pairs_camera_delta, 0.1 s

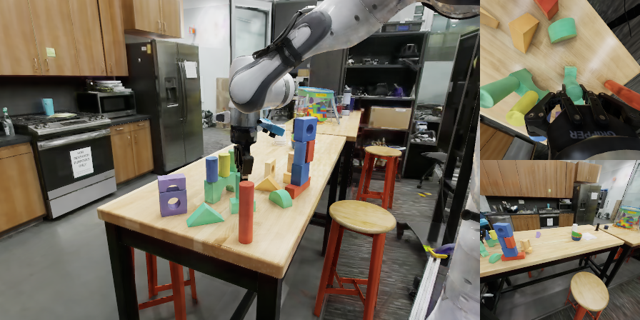R 7 58 813, -2 95 31, 23 30 -92, 38. Camera 399, 1 -95 -30

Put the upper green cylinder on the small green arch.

position x=+1 y=+8 z=+1 rotation rx=-0.3 ry=+0.1 rz=-0.3 grip=-31
